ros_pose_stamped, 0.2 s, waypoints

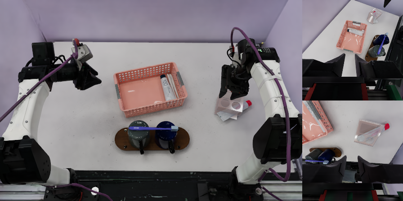R 318 -280 188, 25 12 -96, -10 -98 -15, 42. L 351 203 265, 43 -80 -41, -88 -47 0, 33. Camera -167 0 952, 52 1 -86, 0 -100 -1
right_pose: {position: {x: 0.3185, y: -0.2800, z: 0.1882}, orientation: {x: -0.988, y: 0.059, z: -0.124, w: 0.066}}
right_gripper: {position: 0.0416}
left_pose: {position: {x: 0.3513, y: 0.2034, z: 0.2647}, orientation: {x: 0.721, y: -0.432, z: 0.466, w: 0.276}}
left_gripper: {position: 0.0334}

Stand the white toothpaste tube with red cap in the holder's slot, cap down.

right_pose: {position: {x: 0.3290, y: -0.3214, z: 0.1809}, orientation: {x: -0.979, y: 0.179, z: -0.090, w: 0.046}}
right_gripper: {position: 0.0420}
left_pose: {position: {x: 0.3512, y: 0.2040, z: 0.2640}, orientation: {x: 0.724, y: -0.429, z: 0.464, w: 0.276}}
left_gripper: {position: 0.0337}
